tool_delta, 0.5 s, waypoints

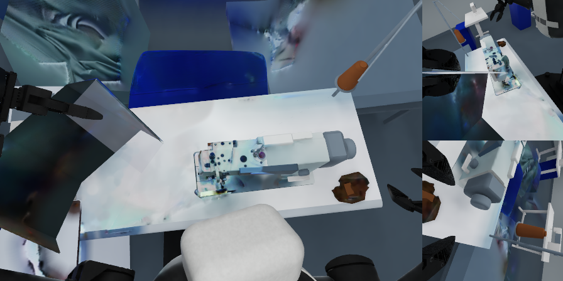R 588 844 147, -40 58 71, 86 -3 51, 92. L -285 627 259, 70 72 3, -69 65 31, 4. Camera 1091, 0 95 30, 100 0 0

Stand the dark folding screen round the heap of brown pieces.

L519485447476506534496
